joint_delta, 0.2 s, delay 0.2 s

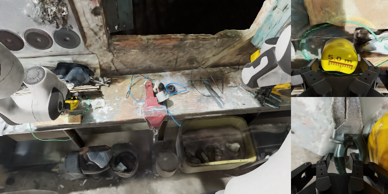R joints -9 30 -19 -123 -22 148 -93, 463 -610 27, -19 -31 -93, 68 -73 10, 42. L joints 4 18 0 -152 0 188 135, 486 341 36, 31 3 -95, -7 100 1, 85. Camera -6 0 799, 54 -3 -84, -5 -100 0

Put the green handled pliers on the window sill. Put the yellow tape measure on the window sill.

R500501499501500501501460 L500500500500500500500460
